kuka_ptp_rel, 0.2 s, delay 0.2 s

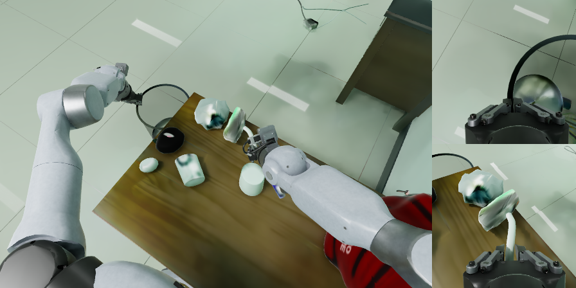R joints -140 -73 88 92 109 -24 15, 572 101 118, 45 42 -79, 80 -59 15, 19. L joints 157 46 -41 -35 -158 30 14, 568 643 -73, 33 8 -94, 41 -91 7, 4. Camera 132 -36 980, 38 25 -89, 55 -83 0

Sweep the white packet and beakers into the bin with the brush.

R: PTP_REL {A1 0.22, A2 -0.73, A3 -1.27, A4 -2.23, A5 -1.50, A6 0.49, A7 -3.66}
R: GRIP(0.0)
L: GRIP(0.0)
